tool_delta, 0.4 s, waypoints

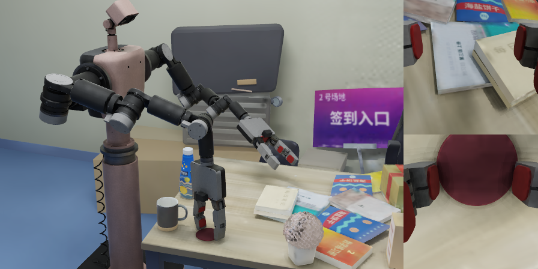R 34 917 1480, 6 100 -6, -60 8 80, 81. L 352 792 1819, 55 47 -69, -74 -10 -66, 106. Camera 931, 0 34 94, 100 0 0

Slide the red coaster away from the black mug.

R501505499501500499499 L501500500501499501500
